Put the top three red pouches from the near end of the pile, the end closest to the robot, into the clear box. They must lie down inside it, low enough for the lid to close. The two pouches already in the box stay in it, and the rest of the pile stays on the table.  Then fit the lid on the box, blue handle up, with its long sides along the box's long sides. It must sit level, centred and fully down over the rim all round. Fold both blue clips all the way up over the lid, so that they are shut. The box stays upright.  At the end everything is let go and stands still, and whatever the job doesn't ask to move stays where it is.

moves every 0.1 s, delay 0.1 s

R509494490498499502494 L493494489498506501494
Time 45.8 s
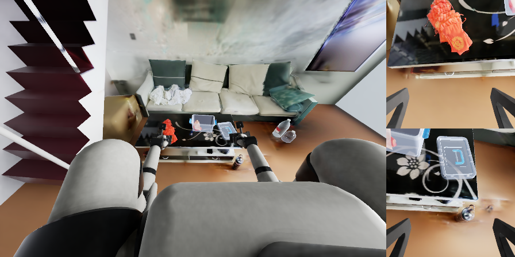C545 R584657385513566574598481500089e574604267 L443659382487568572598519500090e453604265

R520488482497498503493 L485489478495512502494
R535482470495496504483 L472485463492518504486
R541482461493495505488 L467484454490521504490
R543479457493494505481 L463481450490523505484
R541479457492494505488 L465481450490524505490
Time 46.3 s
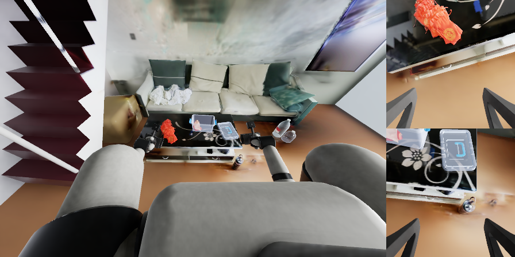C545 R595648373502571570599489507067e584603257 L435651369505574567594520471070e436598253

R538481459492494505482 L467482449489524506484
R535481462493494505490 L470482449489524505490
R526485471495495504489 L471482449489525505484
R520490478496497502495 L472485448489525504490
R507496489497498502500 L476489449488524503485
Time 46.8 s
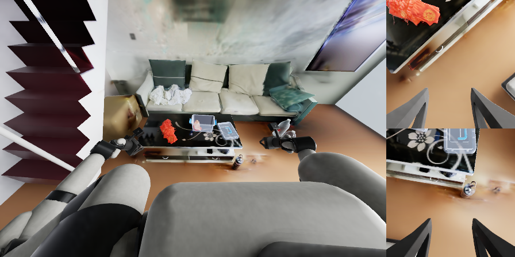C545 R613639356491578562599498516042e598597245 L418638346523584549571520433043e416580236

R503499496 L477491450488522503491
L480494460491516503491
L484495472494511502500e508508487
L492499485496506501500e507509494
L494499496
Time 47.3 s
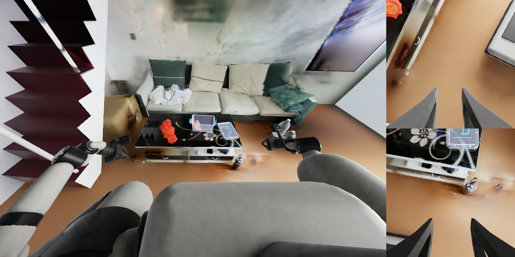C545 R613639354489579560598500518040e599595244 L409633327532591527546510412026e416576226

L498498502
L499499502
hold
hold
B505500501
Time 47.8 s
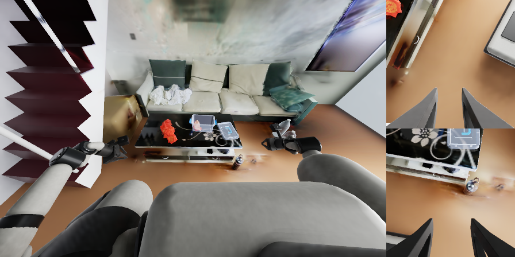C545 R613639354489579560598500518040e600595244 L408632327532591527546510412026e417577226

B510499500
B515498500
B518498500
B519497500
B519497500
B519497500
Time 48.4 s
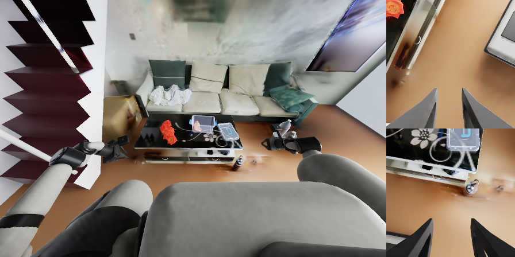C546 R613639354489579560598500518040e600596244 L408633327532591527546510412026e416578225

B519497500
B519497499
B519497500
B520497500
B520497500
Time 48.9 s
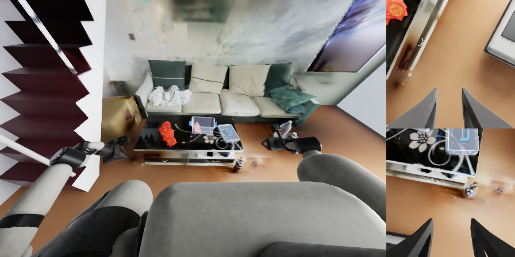C545 R611638357489579560598500518040e597595247 L406632329532591527546510412026e414577228

B520497499
B519497499
B519497500
B519497500
B519497500
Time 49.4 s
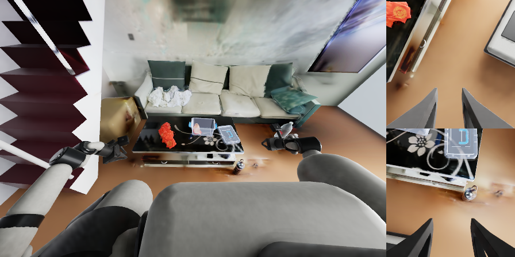C545 R616634357489579560598500518040e603591247 L411628330532591527546510412026e420573229

B519496500
B519496500
B519496500
B520497499
B520497499
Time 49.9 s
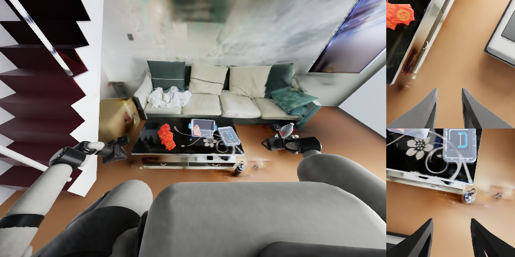C546 R613639352489579560598500518040e599596242 L408633326532591527546510412026e416578224

B520497500
B519497500
B519497500
B519497499
B519497499
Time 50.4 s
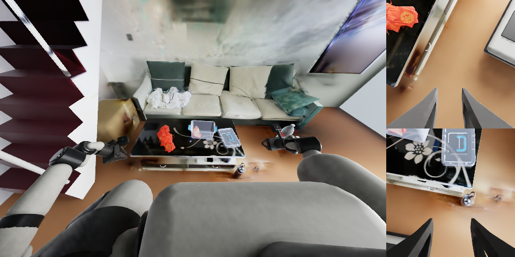C545 R613642352489579560598500517040e599598242 L408635326532591527546510412026e416580225

B519497500
B519497500
B519497499
B519497499
B520496499
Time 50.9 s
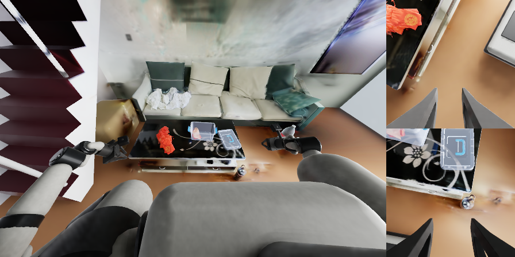C545 R614635355490579560599500517040e599592245 L408629331532591527545510411026e415574230

B520496500
B520496500
B519497499
B519497499
B519497500
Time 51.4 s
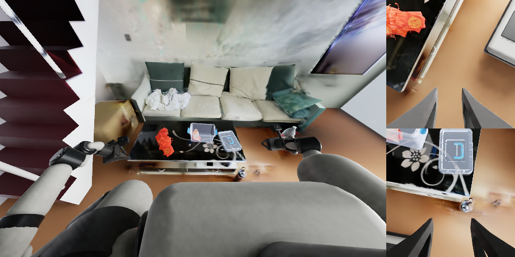C545 R614637353489579560598500517040e599594243 L409631327532591527546510412026e416576226

B519497500
B519497499
B519497499
B519497500
B520497500
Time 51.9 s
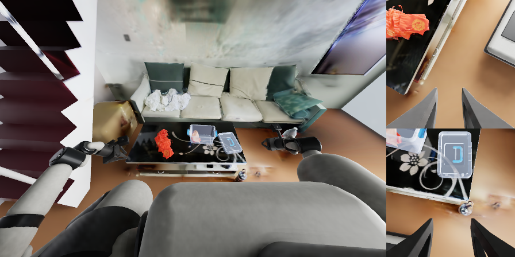C546 R614641352489579560599500517040e599597242 L409634327532591527545510411026e416579226

B520497499
B520497499
B519497500
B519496499
B519496499
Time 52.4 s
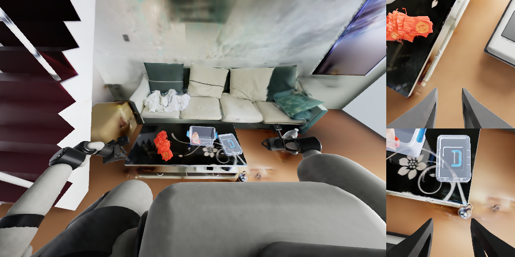C546 R613639354489579560598500517040e599596244 L408633328532591527546510412026e416578227

B519496500
B519497500
B519497499
B519497499
B520497500
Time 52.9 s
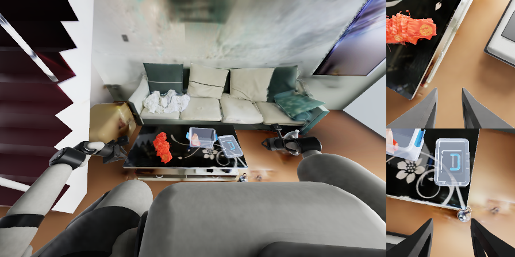C546 R616642351489579560599500517040e601599241 L411636326532591527545510411026e418581224

B520497500
B520497499
B519497499
B519497500
B519497500
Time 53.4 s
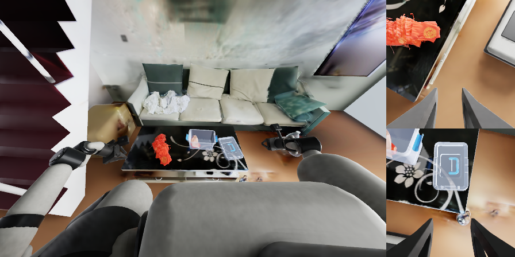C545 R612635359489579560598500518040e599592249 L407629331532591527546510412026e416574230

B519497499
B520497499
B519496500
B519496500
B519496499
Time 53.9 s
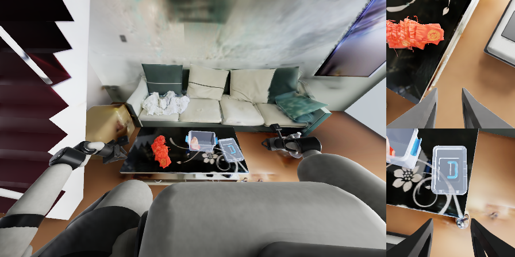C545 R612638355489579560598500517040e597594245 L407631330532591527545510412026e414576228

B519497499
B519497500
B520497500
B520497499
B520497499
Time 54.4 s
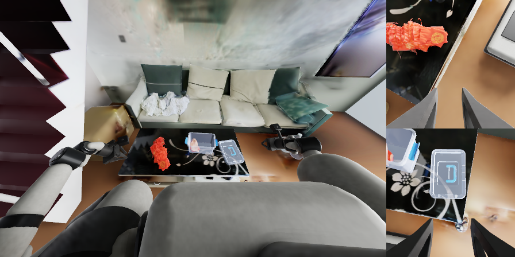C546 R614640353489579560598500517040e600597243 L409634328532591527546510412026e417579226

B519497500
B519497500
B519497499
B519497499
B519497500
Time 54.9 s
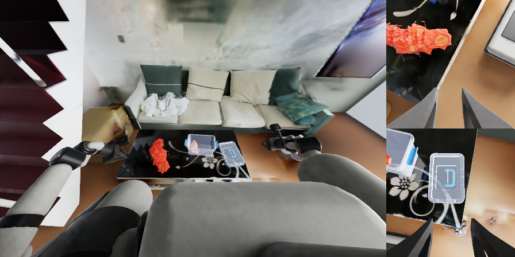C545 R614638355489579560598500518040e600595245 L409632328532591527546510412026e417577227

B519497500
B519497499
B519497499
B520496499
B520496499
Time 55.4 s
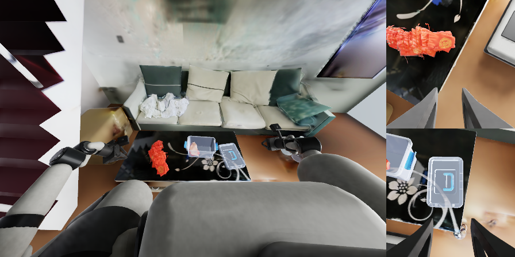C546 R615638352489579560599500517040e600594242 L410631328532591527545510411026e417576226

B520496500
B519497500
B519497499
B519497499
B519497500
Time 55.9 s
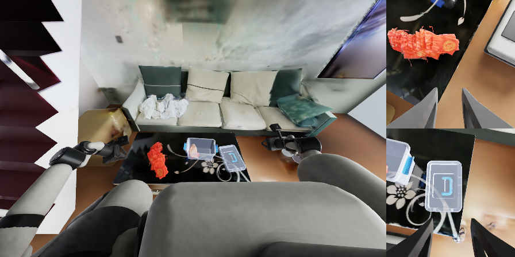C546 R614638353489579560598500518040e601595243 L409632326532591527546510412026e417577225

B520497500
B520497499
B519497499
B519497499
B519497500
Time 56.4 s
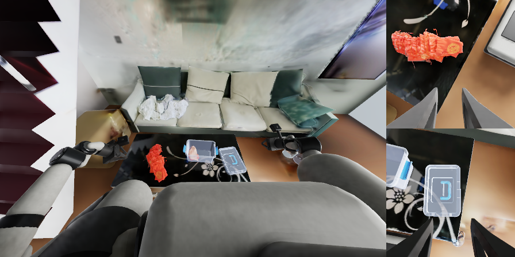C545 R612642355490579560599500516040e597598245 L407636331532591527545510411026e414580230

B519497500
B519497500
B519496499
B519496499
B520496500
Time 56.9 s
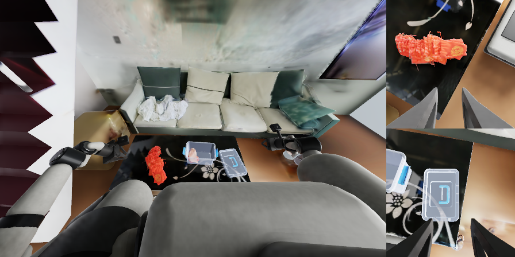C545 R614638355488579560598500519040e601595245 L409632327532591528547510412026e418577225

B520497500
B520497499
B520497499
B519497500
B519497500
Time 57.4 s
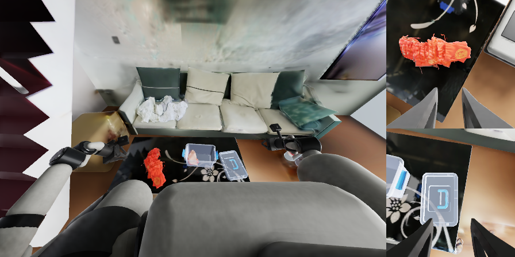C546 R613640351490579560599500517040e598596241 L407634327532591527545510411026e414578226

B519497499
B519497499
B519497499
B519497500
B514497500
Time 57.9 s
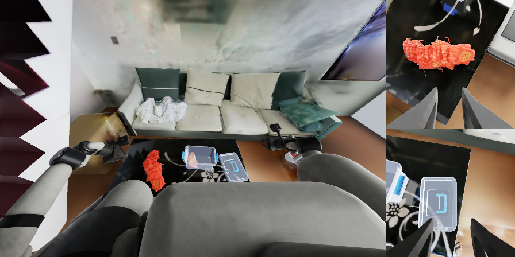C546 R617638353489579560598500518040e603595243 L412632326532591527546510412026e420577224

B510498500
B505498500
hold
hold
hold
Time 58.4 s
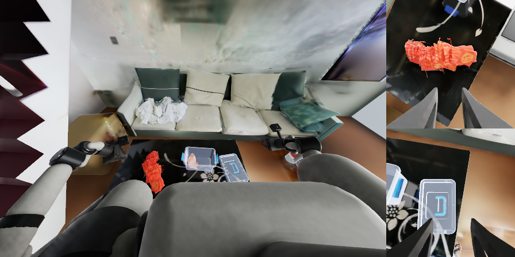C545 R615637354489579560598500518040e601595244 L410631327532591527546510412026e418577226

R500507500e500507499 L500507500e501508499
R500514500e500514499 L500514500e501515499
R501520499e499520499 L500519500e501520499
R501521499e499522499 L501519500e500521499
R498523500e500524499 L499520500e499522499
R499523500e500524499 L501523499e500522499
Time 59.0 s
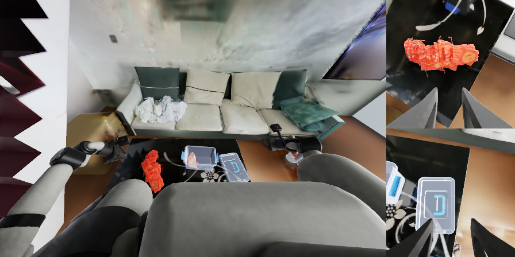C545 R610641353489579560598500518040e596597243 L404634327531591528546511412026e413579226

R499522500e499523499 L501522499e500522499
R499522500e499523499 L500521500e500522499
R498521500e500524499 L501520500e499522499
R498523501e501526499 L499520500e498523499
R499524501e501526499 L500523499e499524499
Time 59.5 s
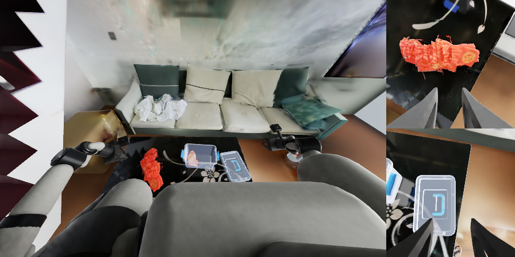C545 R614640352489579560599500517040e599596242 L408634328531591527545511411026e416579226

R499523500e500524499 L501524499e500523499
R500522499e500523499 L501522500e500522499
R500521500e501523499 L500520500e499522499
R499522500e501525499 L499519501e498523499
R499523500e500525499 L501523499e499523499
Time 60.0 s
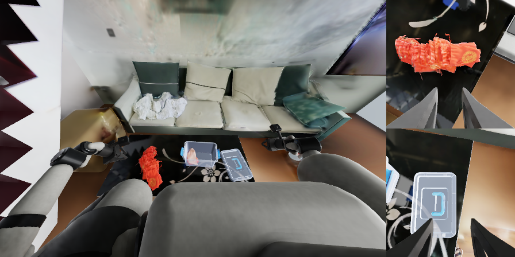C545 R610640356488579560598501519040e597596246 L404633328531591528546511412026e414578226

R500522500e500523499 L501524499e500523499
R500521500e500523499 L500522500e500522499
R500521500e500523499 L500521500e500522499
R500521500e500523499 L500521500e500522499
R501521500e500522499 L500521500e500522499
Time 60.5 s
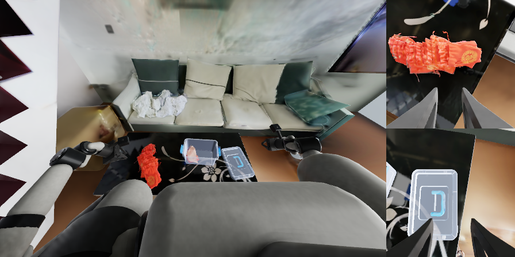C545 R614641353488579560598501518040e601597243 L409635325531591527546511412026e418579224

R501521500e500522499 L500521500e500522499
R500521500e501523499 L500520501e499522499
R498523501e501526499 L499520501e498523499
R499524501e501525499 L500522500e499523499
R500522500e500524499 L501523499e500523499
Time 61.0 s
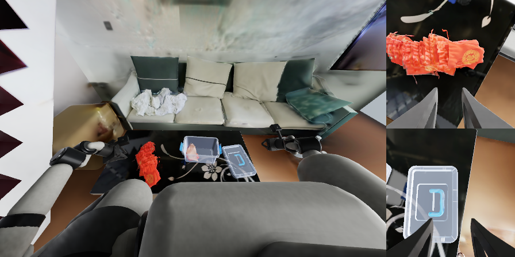C546 R611641350489579560599501516040e595597240 L405634327532591527544511411026e412579225

R501522500e500523499 L500522500e500522499
R501522500e500523499 L500521500e500522499
R500522500e500523499 L501521500e500522499
R501522500e500522499 L500521500e500522499
R501522500e500522499 L500521500e500522499
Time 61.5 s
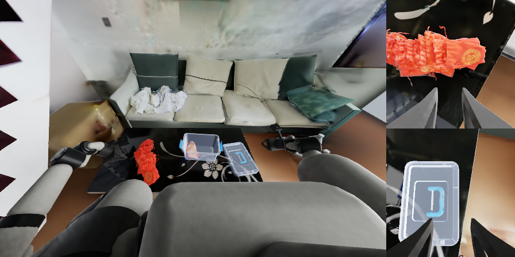C545 R614642352488579560598501518040e600598242 L409635326531591527545511411026e417580225

R500520500e501523499 L501520500e499522499
R499523500e501526499 L499520500e498523499
R499524500e500525499 L500523499e499523499
R500522500e500523499 L501523499e500523499
R500521500e501523499 L501520500e499522499
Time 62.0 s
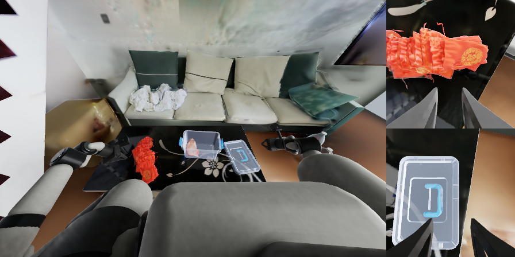C546 R615642353489579560599500517040e600599243 L410637327532591527545510411026e417581226

R499523501e501526499 L499519501e498523499
R500524501e500526499 L501523499e499524499
R501523500e500524499 L501524498e500523499
R500522499e500523499 L500522499e500522499
R501522500e500522499 L500521500e500522500
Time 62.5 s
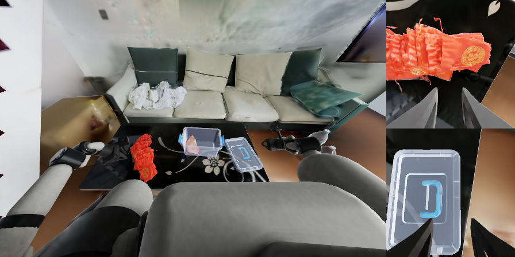C546 R610637353489579560598501517040e596593244 L405630328531591527545511411026e413575226

R501521500e500522499 L501521500e500522500
R500521500e501523499 L501520501e499522499
R498523500e501526499 L500520501e498523499
R499518500e501519499 L501516500e499517499
R500510500e500511499 L501511499e500511499
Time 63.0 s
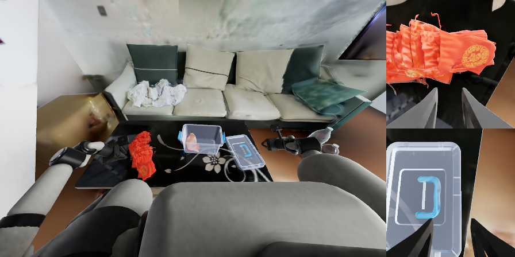C545 R614641354489579560598501517040e599596244 L408635328531591527545511411026e416579227

R501505501e500506499 L500505500e500506499
R501503501e501505499 L500504500e500504499
R500504500e501506499 L501503500e499504499
R500504500e501507499 L500503500e499505499
R500505500e501507499 L500503500e499505499
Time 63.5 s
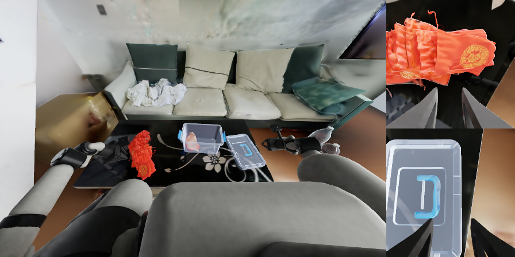C545 R614640354489579560599501517040e599596244 L408634328532591527545510411026e416579227

R499505500e501508499 L500503500e498506499
R498506500e502509499 L500503501e498506499
R499507500e501508499 L501504500e498506499
R500505500e500506499 L502506499e500505499
R500504500e500505499 L501505499e499504499
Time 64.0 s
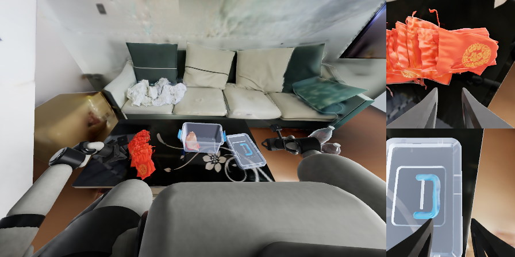C546 R614638354489579560598501517040e600594244 L409631328531591528545511412026e417577226

R500504501e501506499 L501504500e499504499
R501504501e501506500 L500502501e499504500
R500503500e501506499 Le499504499
R498504500e501506499 Le498503499
R498503500e501506499 Le498503499
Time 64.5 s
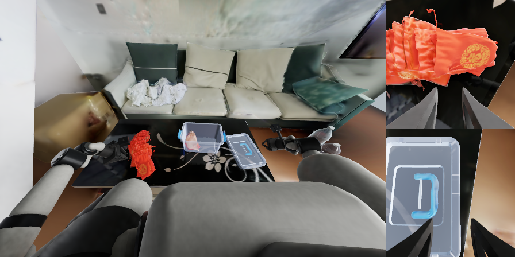C546 R615638354490579560599500517040e600594244 L409633328532591527545510412026e417577227

R498503500e502505499 Le498503499
R498503500e502505499 Le498503499
R498502501
R499502500
R500502500
hold
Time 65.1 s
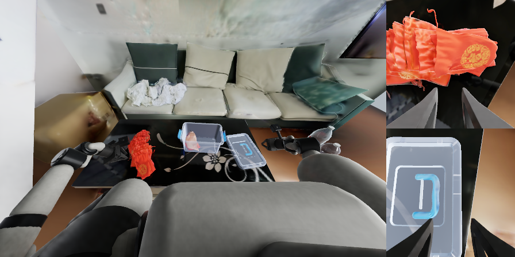C546 R615638354489579560598500518040e600594244 L409633328532591527545511412026e417577227

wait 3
L504512505
L508524510
L509531513
L506527517e498504517
L505521516e500505515
L504516514503499501500
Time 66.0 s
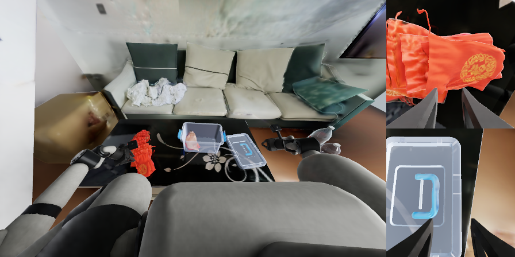C546 R615638354489579560598500517040e600594244 L415647332533591525545508411026e416577232

L500508508
L498503504
L497500503
L496499503
L497500502
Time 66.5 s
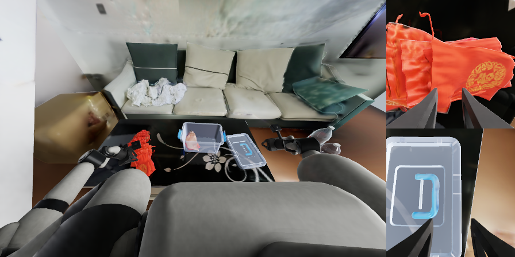C546 R615638354489579560598500517040e600594244 L415649334532591526545510411026e416578235

L497500501
L498500501
hold
hold
hold
hold
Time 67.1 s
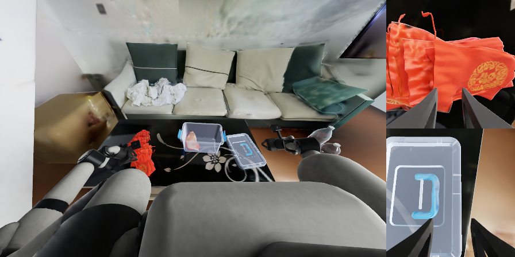C546 R615638354489579560598500517040e600594244 L415648334532591527545510412026e416578235

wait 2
L501508502
L502514504501500500500
L504517504
L504512505
L504510506
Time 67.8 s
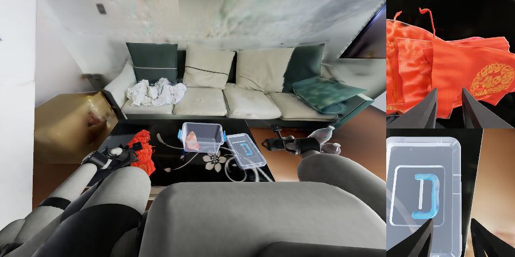C546 R615638354489579560598500517040e600594244 L415653335532591528546511412026e416579237

L504510505
L503508503500501500474
L502503502500501500474
L501501501500500500488
L501502500500500500494
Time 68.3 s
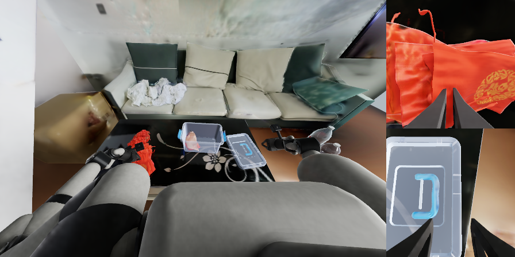C546 R615638354489579560598500517040e600594244 L416656337532591528545512412007e416579239

L501502500500500500494
L502502500500500500494
L501491500
L500481500
L500469499
L503466497
L504470495
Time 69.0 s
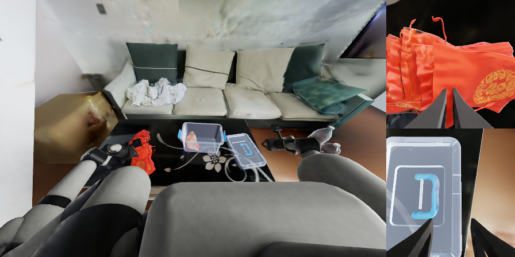C546 R615638354489579560598500517040e600594244 L415644338530590531546514412006e416578236

L504474495497501499495
L503488495
L503498497
L503503496
L503504496
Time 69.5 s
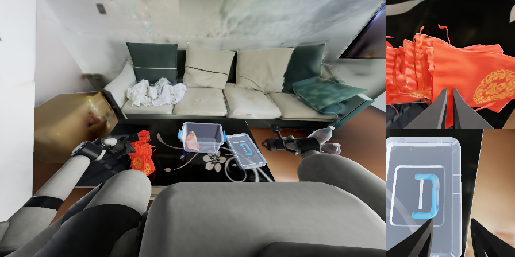C546 R615638354489579560598500517040e600594244 L415636338530591530546514412006e416577234

L503503496
L503503497
L502502498
L502501499
hold
hold
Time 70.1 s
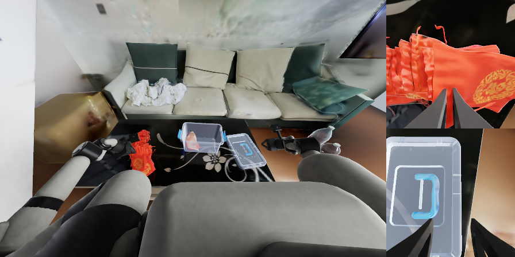C546 R615638354489579560598500517040e600594244 L416637337531591528545512412006e415577234

hold
hold
L512495509500496497495
L524488519500493494495
L540477533501490491495
L544469542502487491495
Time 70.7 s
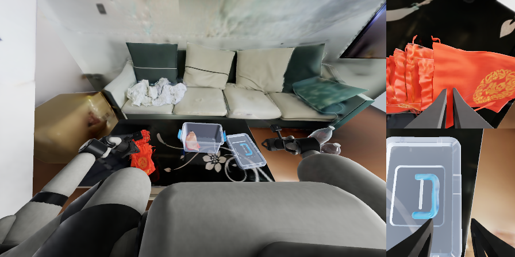C546 R615638354489579560598500517040e600594244 L423636340535590527552506415006e415577238

L549466545502487490495
L548465546502486490495
L550466545502485490495
L554468544502485490495
L560475538503485492495
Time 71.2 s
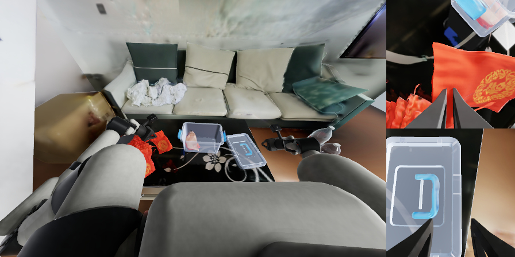C546 R615638354489579560598500517040e600594244 L448623358542584535572493431006e420580256

L563481533503485494495
L567489525502485496495
L569493521501484497495
L570494519502484497495
L570496519502485497495
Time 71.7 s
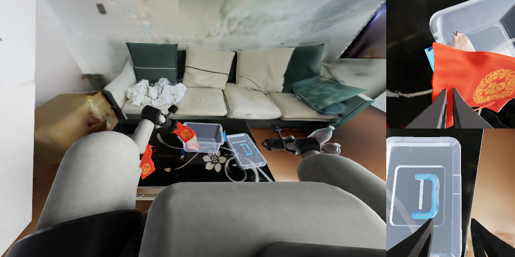C546 R615638354489579560598500517040e600594244 L479619370537581546587487453006e444593273

L565505516499485498495
L564515512496485499495
L551530508492488501495
L540540505490490503495
L520548503489492506495
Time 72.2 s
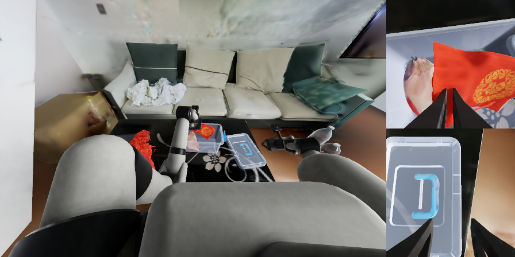C546 R615638354489579560598500517040e600594244 L508626376525584548596485475006e480599280

L513553500488494507495
L505543502490496507495
L504532502493497505495
L502519506498498503495
L500517506
